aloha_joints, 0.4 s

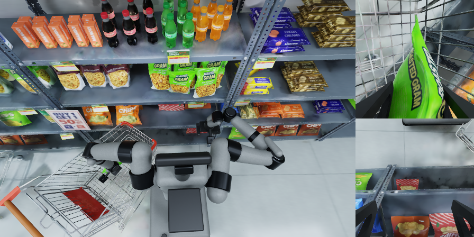R joints -4 74 -7 -142 -22 -50 -91, 304 -177 -16, -1 3 -100, 1 100 3, 89. L joints -46 56 -118 -74 -115 -5 -37, 202 466 -274, 34 44 -83, 50 66 56, 53. Camera -186 31 1043, 49 -3 -87, -5 -100 1
[-0.799, 0.981, -2.065, -1.284, -2.001, -0.081, -0.638, 0.59, -0.076, 1.285, -0.115, -2.472, -0.392, -0.880, -1.590, 0.99]

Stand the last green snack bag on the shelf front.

[-1.018, 1.071, -2.029, -1.513, -1.771, -0.290, -0.504, 0.55, -0.076, 1.285, -0.115, -2.472, -0.392, -0.880, -1.590, 0.99]
